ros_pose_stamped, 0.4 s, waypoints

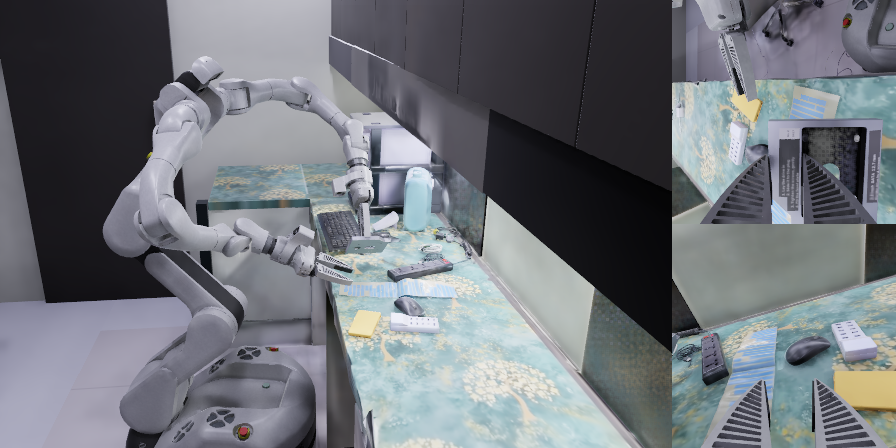R 464 -142 97, 90 16 -41, 7 -97 -22, 49. L 504 43 156, 17 -66 -74, -24 70 -68, 34. Camera 618 -1758 854, -11 93 -34, 99 12 0
right_pose: {position: {x: 0.4637, y: -0.1416, z: 0.0973}, orientation: {x: -0.840, y: 0.030, z: -0.530, w: 0.113}}
right_gripper: {position: 0.0486}
left_pose: {position: {x: 0.5038, y: 0.0428, z: 0.1563}, orientation: {x: -0.143, y: 0.920, z: -0.362, w: 0.034}}
left_gripper: {position: 0.0340}

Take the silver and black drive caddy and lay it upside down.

right_pose: {position: {x: 0.4328, y: -0.0901, z: 0.1002}, orientation: {x: -0.788, y: 0.045, z: -0.596, w: 0.146}}
right_gripper: {position: 0.0500}
left_pose: {position: {x: 0.5103, y: 0.0296, z: 0.1689}, orientation: {x: -0.118, y: 0.882, z: -0.454, w: 0.041}}
left_gripper: {position: 0.0176}
